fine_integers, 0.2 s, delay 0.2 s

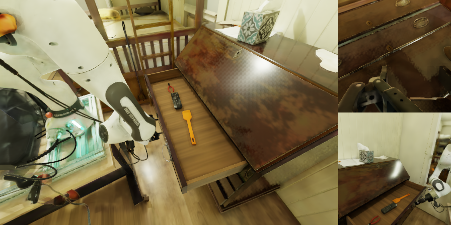R 367 -150 56, 68 31 -67, 12 84 52, 75. Camera 253 -628 667, 25 65 -72, 90 -44 -8
36661,-15016,5568,4078,23451,6083,7515

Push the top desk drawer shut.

42652,-15603,5192,4360,23298,6245,7524
